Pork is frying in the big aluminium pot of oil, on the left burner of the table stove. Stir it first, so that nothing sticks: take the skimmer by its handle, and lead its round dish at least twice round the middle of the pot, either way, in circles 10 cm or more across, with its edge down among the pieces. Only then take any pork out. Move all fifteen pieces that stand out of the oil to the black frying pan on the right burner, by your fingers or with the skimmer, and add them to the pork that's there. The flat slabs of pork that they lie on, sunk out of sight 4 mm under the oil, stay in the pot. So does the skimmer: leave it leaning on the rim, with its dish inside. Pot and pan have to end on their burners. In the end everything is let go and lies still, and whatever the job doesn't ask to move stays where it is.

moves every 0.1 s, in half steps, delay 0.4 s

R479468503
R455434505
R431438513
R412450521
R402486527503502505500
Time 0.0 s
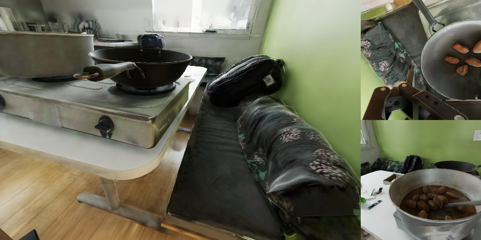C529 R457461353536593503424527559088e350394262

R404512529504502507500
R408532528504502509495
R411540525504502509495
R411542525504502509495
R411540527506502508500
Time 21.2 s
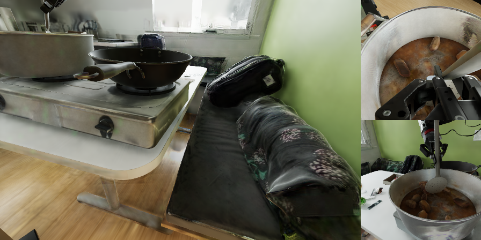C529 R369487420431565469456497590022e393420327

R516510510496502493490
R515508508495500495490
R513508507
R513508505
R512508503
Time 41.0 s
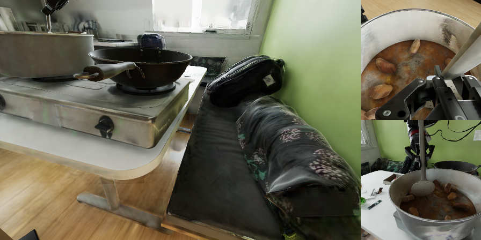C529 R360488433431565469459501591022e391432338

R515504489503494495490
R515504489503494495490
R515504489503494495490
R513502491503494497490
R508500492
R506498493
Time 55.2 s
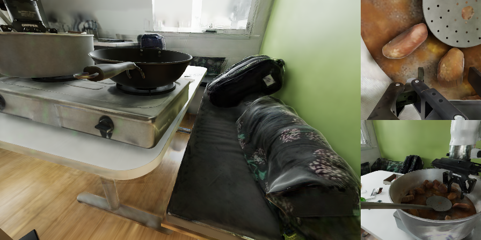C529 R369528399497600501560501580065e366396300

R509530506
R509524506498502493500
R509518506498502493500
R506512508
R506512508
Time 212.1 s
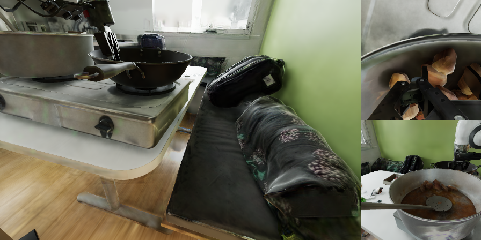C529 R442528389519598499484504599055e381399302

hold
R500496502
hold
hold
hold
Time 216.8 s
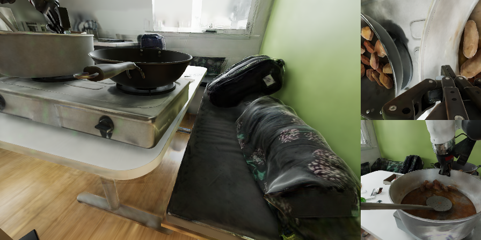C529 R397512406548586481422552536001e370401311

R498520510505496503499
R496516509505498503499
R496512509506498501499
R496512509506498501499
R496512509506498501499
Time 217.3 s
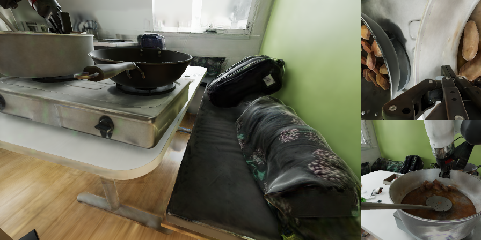C529 R397515406548585480422552534001e370402312

R496510507
R498508501
R496506499
R497502497
hold
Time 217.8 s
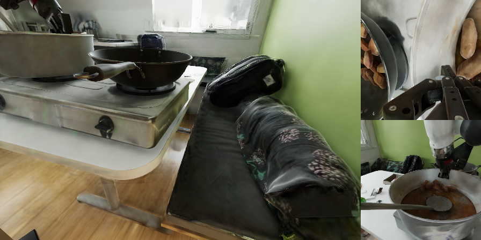C529 R397516408548586482421551535001e370402313

hold
R502496499
R502496499
R502496499
hold
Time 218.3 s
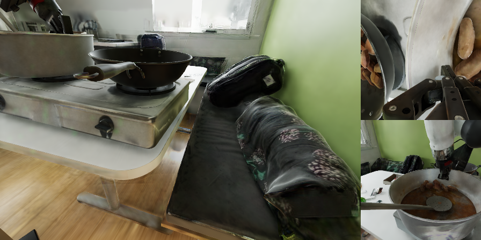C529 R396517408548586483421551535001e370402313

hold
hold
hold
hold
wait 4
R500512498
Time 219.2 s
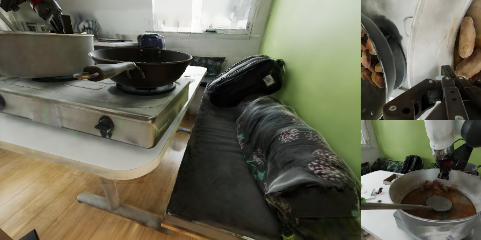C529 R397517408548586483421551535001e370402313

R500522500
R500542500
R500556502
R497560505
R496556509
R495548511
R498542510
R494534517505502512499
R489530520511504523499
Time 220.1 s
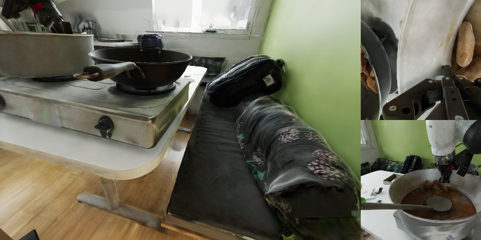C529 R396523407548586483421551535001e371403314

R481526526517508537499
R474522531521508549499
R465516541522508553499
R456514551522506551499
R500500500500500500499
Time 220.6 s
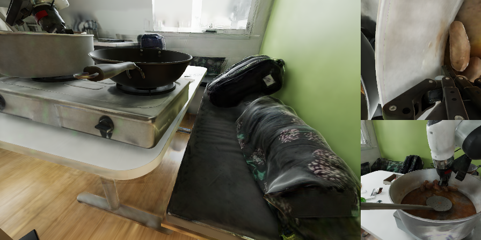C529 R396527408543589486419545538001e372404315

R500500500500500500499
R501500496498498493499
hold
hold
hold
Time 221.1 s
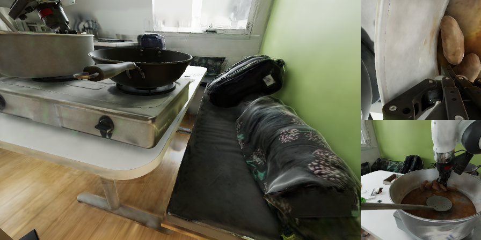C529 R395527410533594491416534542001e373403313

hold
R494502500498502501499
R488502505499502504499
R483504510499502510499
R476504515500502515499
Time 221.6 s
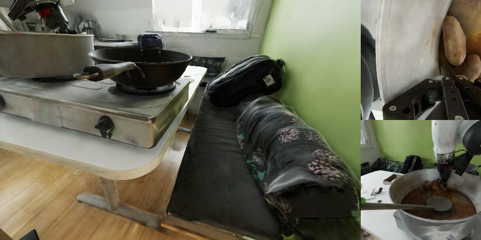C529 R395527410534594491416535542001e373403313

R471506517502502517499
R466508522504502524499
R463510526506500526499
R462510530507498529499
R459512531507498529499
R456512534509496529499
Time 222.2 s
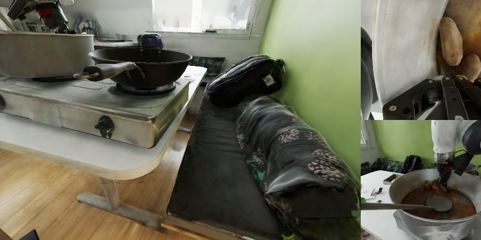C529 R394527410531594491416532544001e373402313

R456514536509496529499
R458512535508496525499
R456514536508496525499
R455514538508496525499
R455514540508496527499
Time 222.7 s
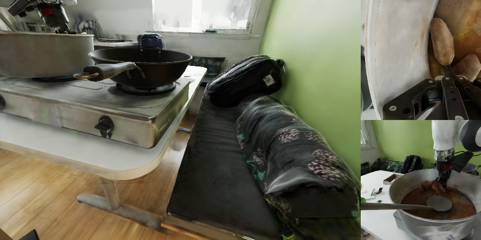C529 R391527411521597492414523545001e374402312

R460516537508496525499
R469516533507498520499
R474516531506498518499
R477514527504498516499
R479514528503498513499
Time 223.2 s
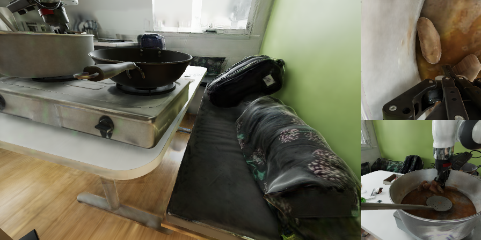C529 R387527414513599495412514545001e374402312

R479512526503496513499
R479512528503496513499
R482512524503498511499
R482512524504498509499
R482512522504498509499
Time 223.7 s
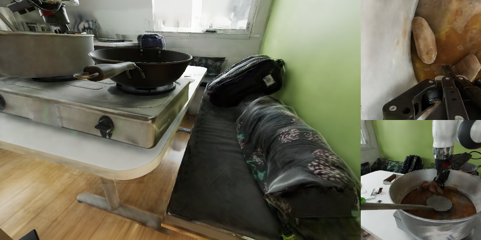C529 R387528414511599496412512545001e375403312

R482510522504498509499
R484510523504498509499
R484510521504498509499
R484510521504498509499
R484510521502498509499
R484510521502500509499
R485510519502500507499
R487510517502500507499
R487510517502500507499
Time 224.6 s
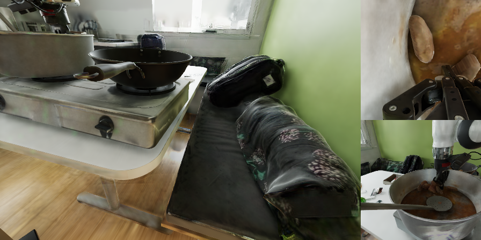C529 R386528415509599496411510545001e375403313

R487510517502498507499
R487508517502498507499
R497496503502498507499
R507484489502500507499
R508450485
R507416481
R506416477500492498499
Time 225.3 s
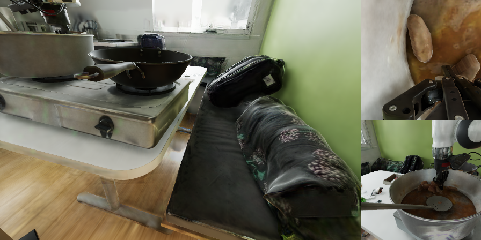C529 R386528415508600496411509545001e375403312

R503426470495484495499
R502446466489470493514
R502466466485460492510
R506476468484454492514
R511478474484450490505
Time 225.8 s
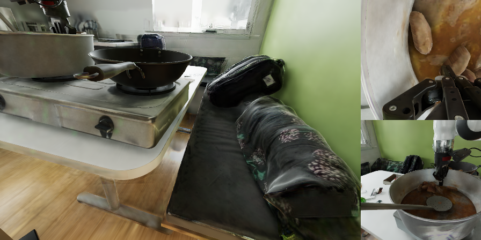C529 R386520416506600499410506542001e374401309

R516476477483448487511
R518474478483448487507
R518474480481448487513
R518474480481448487508
R518476480480448489512
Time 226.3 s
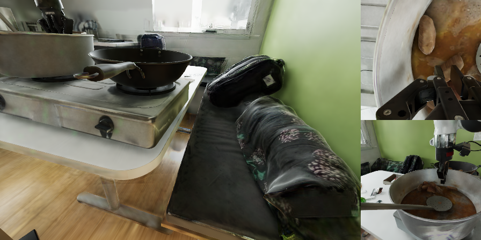C529 R384517413510599495402510515020e372399307

R518478480480446489507
R518482480478446488512
R515484481478448488507
R515486483478448490512
R514488485478448490507
